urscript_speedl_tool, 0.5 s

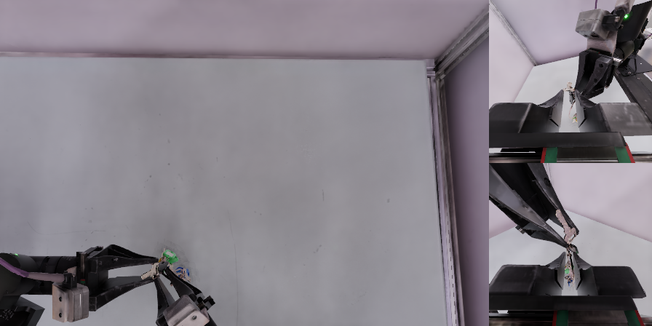R -134 817 -23, -61 2 79, 79 -1 61, 16. L -148 771 -15, 100 1 -1, -1 22 -97, 23. Camera 1016, 0 98 20, 100 0 0

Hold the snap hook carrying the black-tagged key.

speedl(in_tool([0.000, 0.000, 0.000, 0.00, 0.00, 0.00]), a=5) # right
rq_move(255) # right
speedl(in_tool([0.000, 0.000, 0.000, 0.00, 0.00, 0.00]), a=5) # left
rq_move(255) # left
